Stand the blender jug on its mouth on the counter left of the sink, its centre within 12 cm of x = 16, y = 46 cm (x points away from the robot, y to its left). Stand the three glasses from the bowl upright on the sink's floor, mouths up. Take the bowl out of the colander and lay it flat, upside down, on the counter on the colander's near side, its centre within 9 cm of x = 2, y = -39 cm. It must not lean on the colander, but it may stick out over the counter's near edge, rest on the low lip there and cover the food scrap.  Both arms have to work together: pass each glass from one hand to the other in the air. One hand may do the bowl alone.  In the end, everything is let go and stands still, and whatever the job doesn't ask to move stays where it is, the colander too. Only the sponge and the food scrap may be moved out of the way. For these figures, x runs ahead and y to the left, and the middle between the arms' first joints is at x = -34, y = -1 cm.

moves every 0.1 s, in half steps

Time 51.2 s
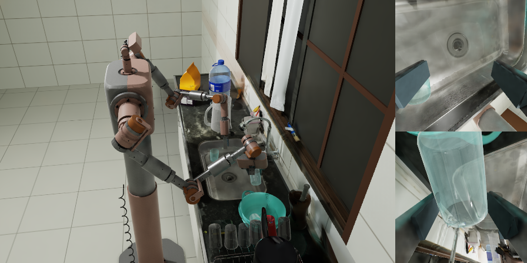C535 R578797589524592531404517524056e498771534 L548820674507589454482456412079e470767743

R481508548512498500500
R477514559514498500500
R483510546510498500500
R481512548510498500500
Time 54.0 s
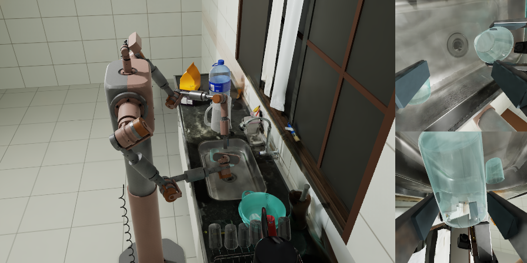C535 R552824658519554582403499523056e467785554 L548820674507589454482456412079e470767743

R491516533506500501500e508498499
R493516531506498501500
R495510519
R496506516
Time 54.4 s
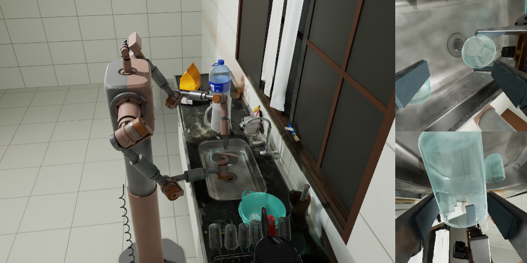C535 R551827663518552584403498522056e468785555 L548820674507589454482456412079e470767743

R498506516502500498500e507500493
R496508516e510500489
R496510512502500500500
R496506512
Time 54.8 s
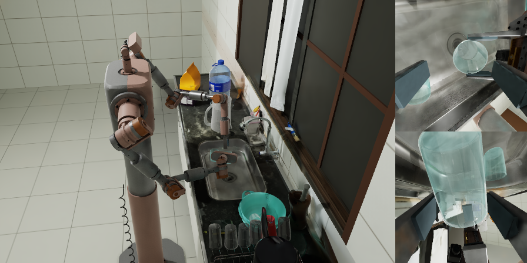C535 R550827667518550585402498522056e469785555 L548820674507589454482456412079e470767743

R496506514
R498506514502500500500
R498502510e512498490
Re512500486
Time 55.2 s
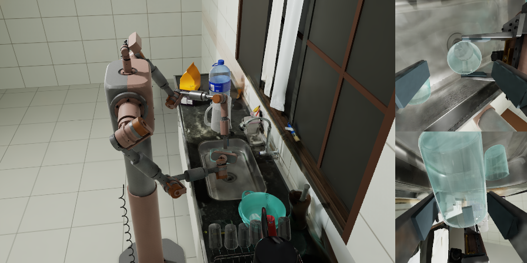C535 R549828669518549585402498522056e470784556 L548820674507589454482456412079e470767743

hold
hold
hold
hold
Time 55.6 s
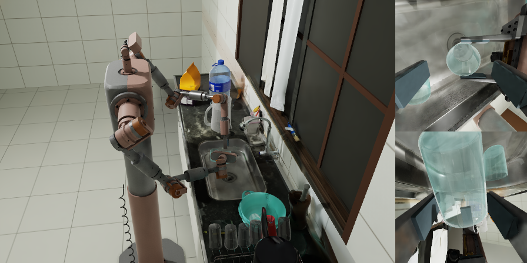C535 R549828669518549585402498522056e471784555 L548820674507589454482456412079e470767743

hold
L499510492
L500518484498498498500
L500520484
L499512492
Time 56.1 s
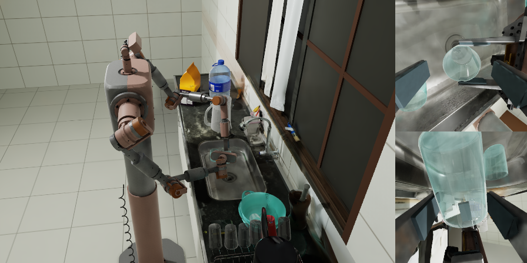C535 R549828669518549585402498522056e471784555 L549823672509588453482455412079e469768742

L499512492498500500500
L502516490
L499516492e504496503
L499514492e503496505
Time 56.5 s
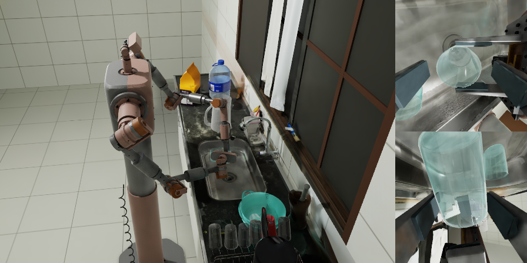C535 R549828669518549585402498522056e471784555 L549826669508587452482454413079e469769741

L499512494
L501508494
L501510494
L501510494
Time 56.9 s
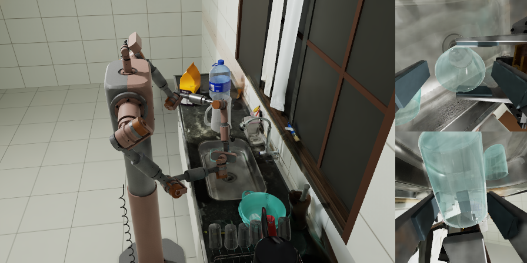C535 R549828669518549585402498522056e471784555 L549828669509588452482454413079e469769740

L501510496
L501508496
L501508496e505494509
L501508496e504494511
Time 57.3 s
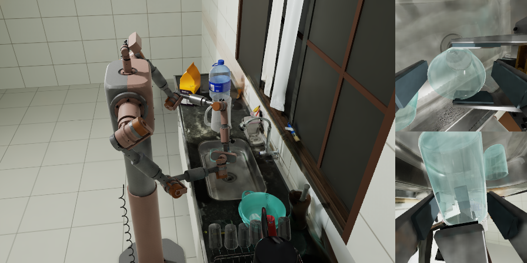C535 R549828669518549585402498522056e471784555 L549829667509587452482454413079e470768740

L500506498
L500506498
L500504498498500500495
L500504498498500500495
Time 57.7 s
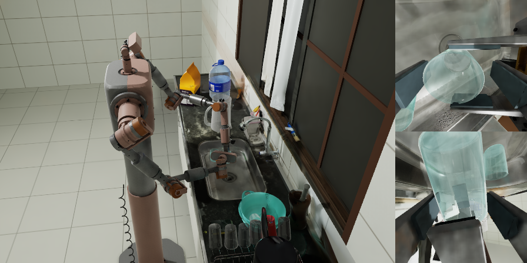C535 R549828669518549585402498522056e471784555 L550830666509587452482454413076e470768740

L500506498500500500491
L500504498500500500491
L500504498500500500494e507494507
L498504498e507492507
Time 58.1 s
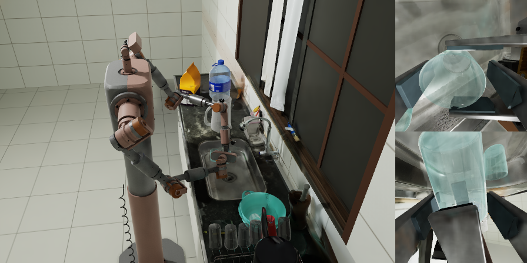C535 R549828669518549585402498522056e471784555 L550831665509587451481453414066e470768740

L499504496
L500504498
L500506498
L500504498
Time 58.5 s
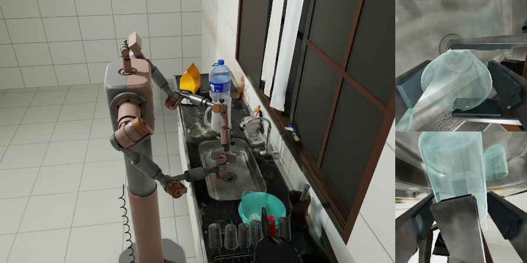C535 R549828669518549585402498522056e471784555 L550832666509587452482454413066e471767741

L500504498
L500502498500500500495
L500502498500500500495
L500500500500500500491
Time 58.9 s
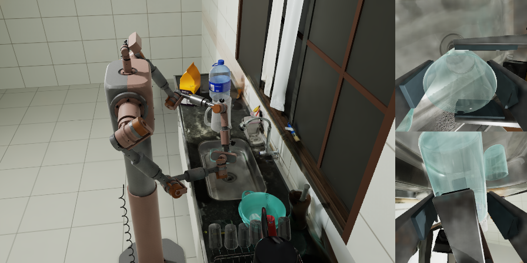C535 R549828669518549585402498522056e471784555 L550833666509587452482454413060e471767741

L500500500500500500491
L500500500500500500491
L500500500500500500491
L500500500500500500491
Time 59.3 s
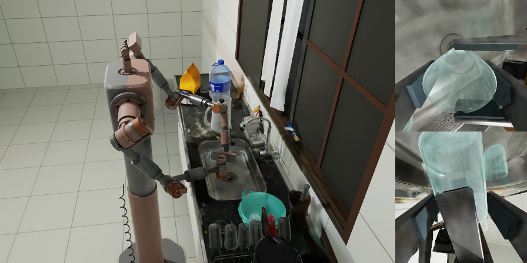C535 R549828669518549585402498522056e471784555 L550833666509587452482454413055e471767741

L498500500500500500495
L500500500500500500495
L500500500500500500495
L500500500500500500506
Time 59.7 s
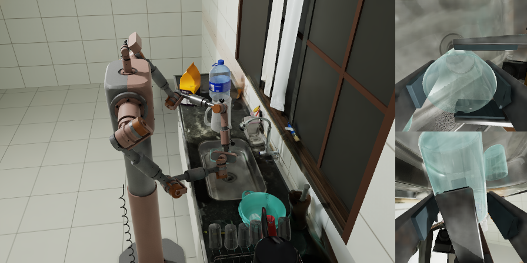C535 R549828669518549585402498522056e471784555 L550833666509587452482454413055e471767741

hold
hold
R500500500500500500523
R500500500500500500523
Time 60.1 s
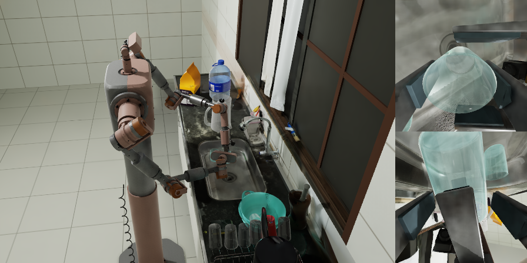C535 R549828669518549585402498522074e471784555 L550833666509587452482454413055e471767741

R500502498500500500507
hold
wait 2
R494486475
R490472448
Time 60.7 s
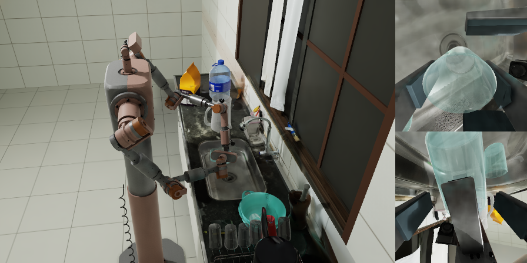C535 R549825666519548586403498522078e470785552 L550833666509587452482454413055e471767741

R496478459
R503484456492498499500
R509478441488498500500
R510480449488498498500
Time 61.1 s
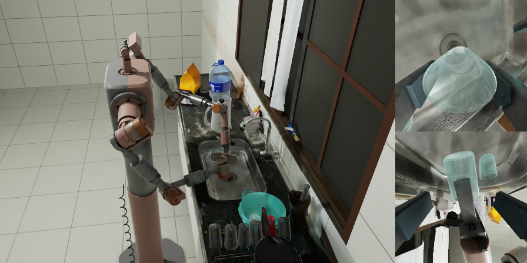C535 R549821656517553583402498522078e471786544 L550833666509587452482454413055e471767741

R514484448486500498500e525494457
R518482438482498499500e531490456
R517484442482498499500
R519482442484498500500
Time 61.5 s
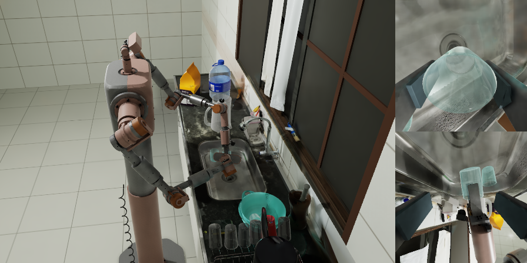C535 R552818644516562577402500521078e476785537 L550833666509587452482454413055e471767741

R520480436482498499500
R519482442482498499500
R519482442482498499500
R522480437482498499500
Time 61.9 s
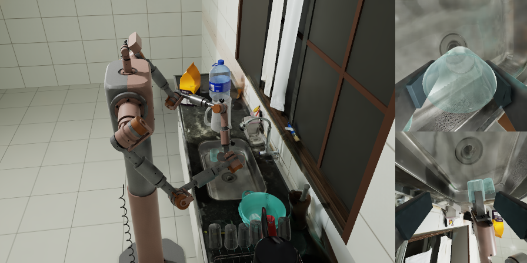C535 R556814632515572568402502520078e483781531 L550833666509587452482454413055e471767741

R519480442484498500500
R519482440482500499500
R520482434480498501500
R519482442482498501500e526482492
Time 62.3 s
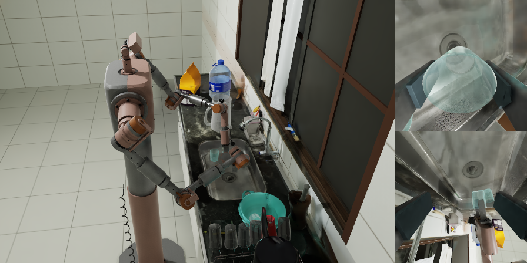C535 R559811621514579559402504518078e488778527 L550833666509587452482454413055e471767741

R521482443484498502500e523482493
R520482436482498501500
R517484442482498501500
R519488440481498503500
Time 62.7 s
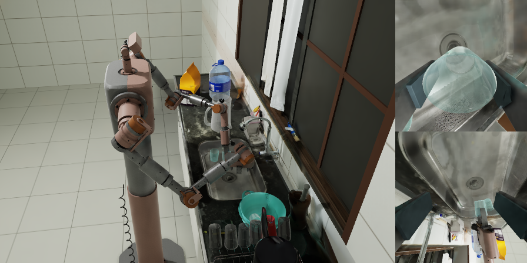C535 R563808608512587549401505516078e494773524 L550833666509587452482454413055e471767741

R520488434481498505500
R519488442483498504500
R519490442481496505500
R520490434479496507500
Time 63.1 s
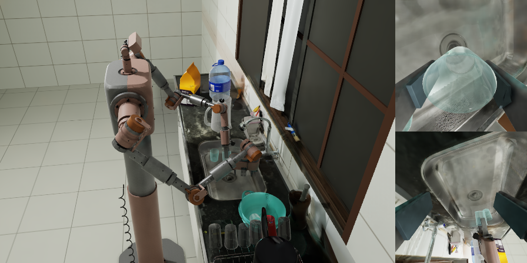C535 R566805596508593537401503513078e501768522 L550833666509587452482454413055e471767741

R519490440481498505500
R518494438481498505500e522478503
R519496432478496509500e523476508
R515496442480496509500
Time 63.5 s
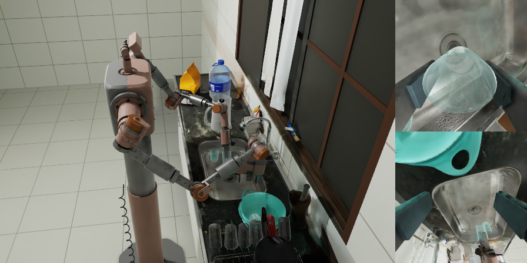C535 R570805581502598521400500510078e506762521 L550833666509587452482454413055e471767741

R517496442481496507500
R518498434478496509500
R517498440480498509500
R517498440480498511500e522476515
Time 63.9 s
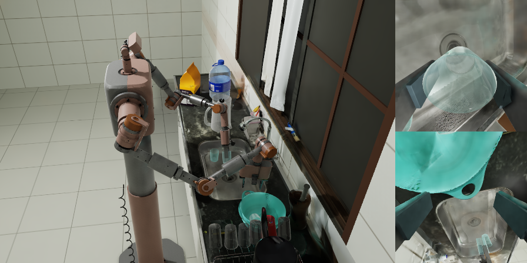C535 R574804568495600505400494507078e512755521 L550833666509587452482454413055e471767741

R518500434476496511500e521474521
R515500442480498509500
R515498444480496509500
R515498444480496511500
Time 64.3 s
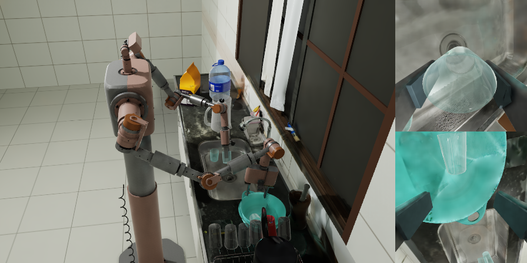C535 R577804554487599490401488506078e516749523 L550833666509587452482454413055e471767741

R514500451482498509500
R510500461487498506500e509488520
R507506471491498505500e503498521
R505510481493500503500
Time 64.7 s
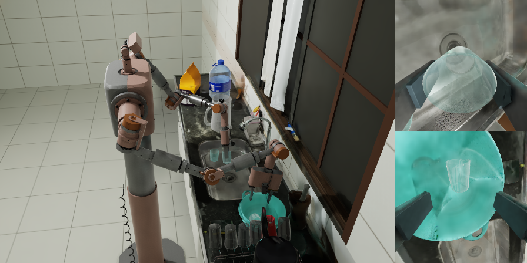C535 R579804546483597481401484505078e519746526 L550833666509587452482454413055e471767741

R504510484495500503500
R502510486495500503500
R502508488496500501500
R502508488496498501500
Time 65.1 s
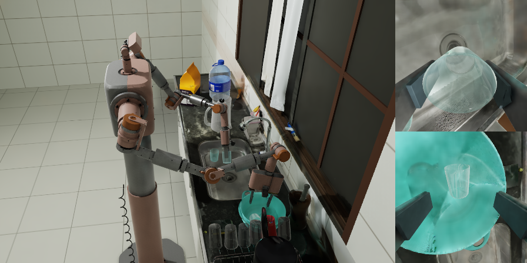C535 R579807543481596478402482506078e519746528 L550833666509587452482454413055e471767741

R503506492e500504516
R500508498e497506518
R498512502
R498508500
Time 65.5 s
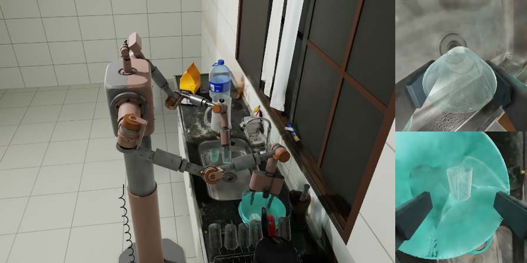C535 R580808542482595476402483506078e519746529 L550833666509587452482454413055e471767741

hold
hold
hold
R500510500498498502495 L498510510510500502500
R498520500496498501495 L497518518518500503500
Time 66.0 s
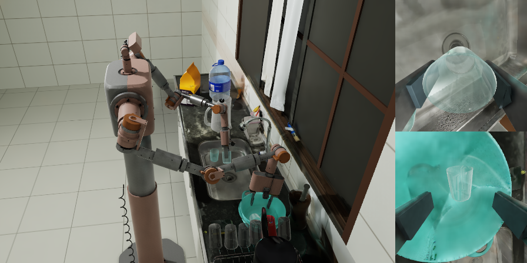C535 R580809542481595476402482505075e519746530 L550834667509588454482456412055e471767740

R498518500496498499490 L500516514514500502500
R498518498496498499491 L500516516514500502500
R498522498496498501500 L497518520518500503500
R498520498 L498514516514500502500
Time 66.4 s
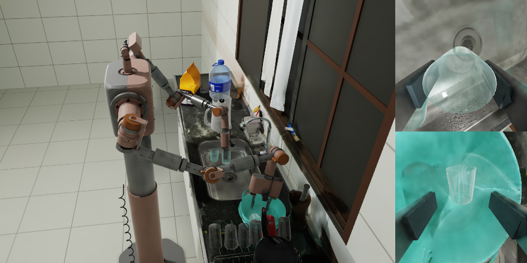C535 R580813542482594473402482504065e518748532 L549838671507594466483467407055e474765738

R498520498496498499500e491512517 L500514514514502502500
R498522498494498499500e491514521 L499520518518500503500
R495520503 L498516516516500502500
R496518499498498502500 L498514514516502500500
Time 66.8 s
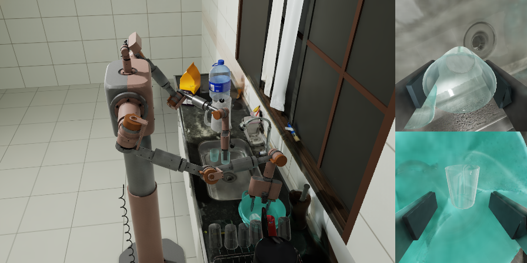C535 R580818542482594470402482503065e517750534 L549841674505597477483478404055e476764736

R497522495 L499518518518500501500
R496518497498498500500 L500516514514500502500
R497518495 L498516516514500502500
R497522493 L499518520518500503500
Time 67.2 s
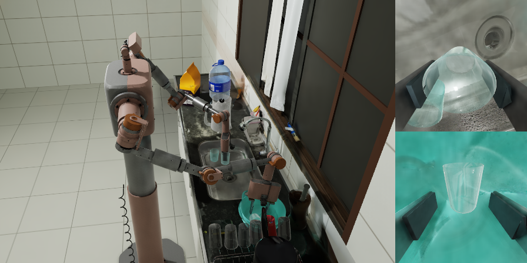C535 R579821541482593469402482503065e516751535 L548844678504599487484487402055e478762733

R497518493 L498514516516502502500e503500470
R495520493e492510511 L498514512514500502500e499504469
R495524491e490512511 L500520514514498502500
R494518497 L498516510510500502500
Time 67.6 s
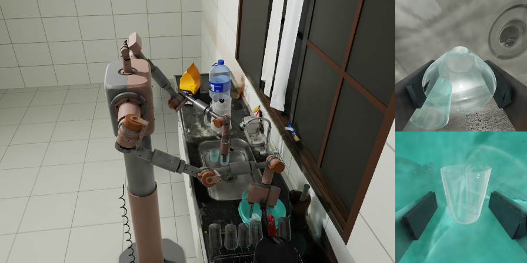C535 R578826539483593468402482503065e514753535 L548848681501600499484499401055e479762727

R495518495 L499516504
R495524493 L502520502
R495518493 L500514500
R497512495 L500512500
